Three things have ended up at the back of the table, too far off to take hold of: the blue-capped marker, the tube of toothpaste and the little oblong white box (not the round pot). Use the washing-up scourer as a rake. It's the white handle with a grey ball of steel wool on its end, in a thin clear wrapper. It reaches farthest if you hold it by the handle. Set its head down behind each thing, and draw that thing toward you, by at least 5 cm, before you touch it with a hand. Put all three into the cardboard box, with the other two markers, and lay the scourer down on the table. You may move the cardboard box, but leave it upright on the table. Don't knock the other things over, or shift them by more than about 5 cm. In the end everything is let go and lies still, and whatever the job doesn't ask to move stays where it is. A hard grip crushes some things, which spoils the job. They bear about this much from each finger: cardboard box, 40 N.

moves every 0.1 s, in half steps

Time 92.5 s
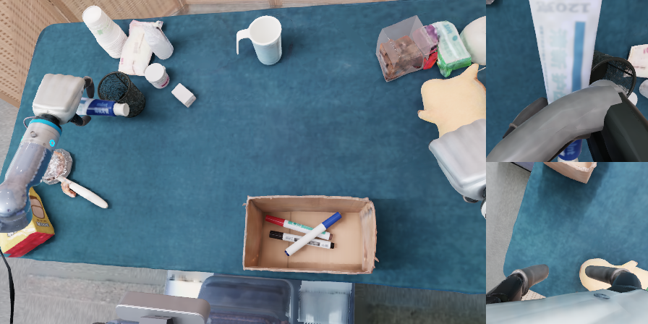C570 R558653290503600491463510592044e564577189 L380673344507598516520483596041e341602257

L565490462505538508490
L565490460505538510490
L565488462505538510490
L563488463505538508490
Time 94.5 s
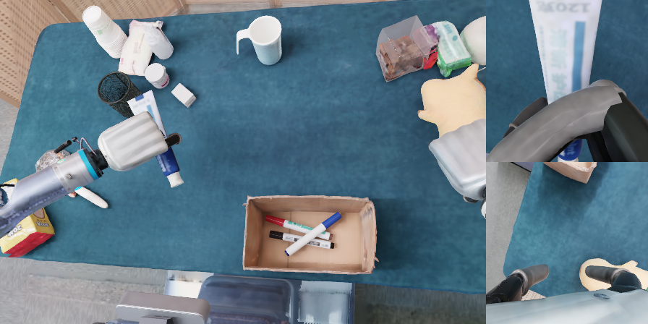C570 R558653290503600491463510592044e564577189 L428665316503597524595490531041e341590259

L538492477505524508490
L553490467503530508490
L542490476504524506490
L542492474504524506490
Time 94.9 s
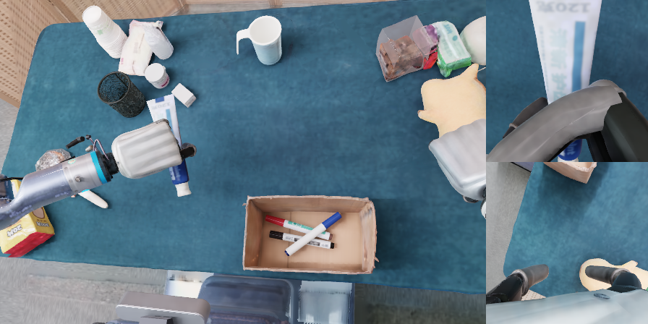C570 R558653290503600491463510592044e564577189 L437663311502597525599494514041e345586264

L553492467503532508490
L544490476504524506490
L540490478507524507490
L551492466501530508490
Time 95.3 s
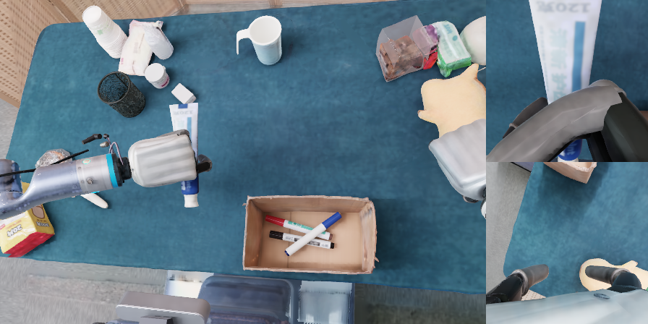C570 R558653290503600491463510592044e564577189 L446662305502597526600499496041e352580271

L542490476504524506490
L540492478506524505490
L551494466503532510490
L544490474504526506490
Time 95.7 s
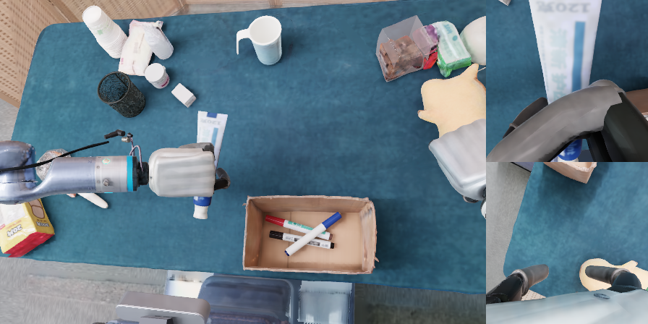C570 R558653290503600491463510592044e564577189 L455660299502596528597504477041e362573277

L542490476506526505490
L549496468503530508490
L542490472504524504490
L542494472504526506490
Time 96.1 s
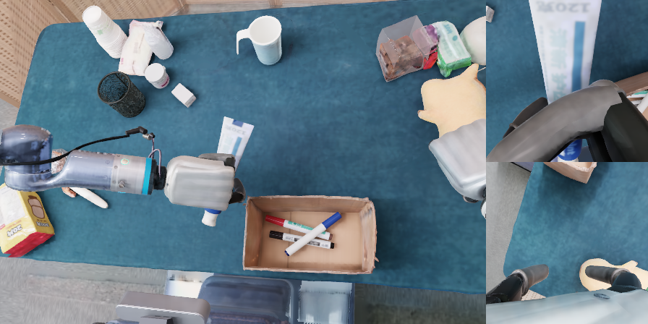C570 R558653290503600491463510592044e564577189 L463659295503595530592510461041e373568281

L551498464503532510490
L542492472502524504490
L538496473503524506490
L547500468503532512490
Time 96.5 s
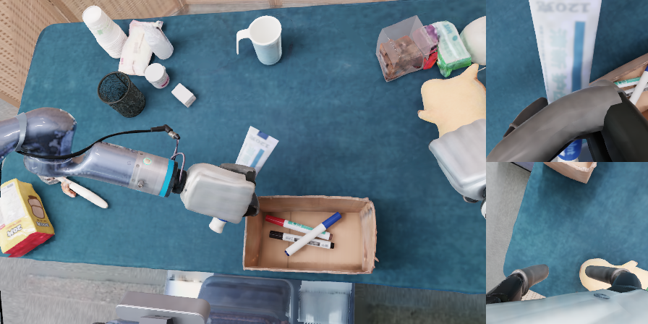C570 R558653290503600491463510592044e564577189 L471658289503595531582515445041e387564282

L564494454505542510490
L559498457505542510490
L551502462505538512490
L543502466505534510490
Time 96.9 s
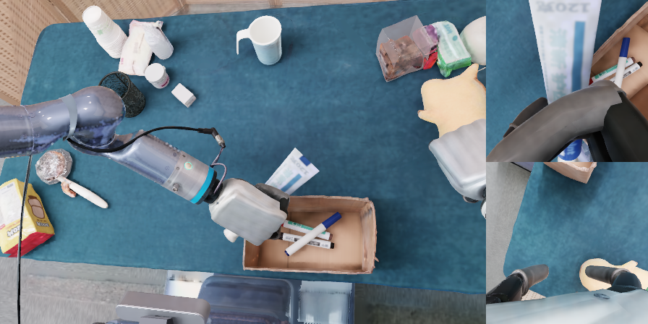C570 R558653290503600491463510592044e564577189 L483658282504594533563523426041e405561281

L530502475503524506490
L522504480503522506490
L521506482503522508490
L521504482501520506490
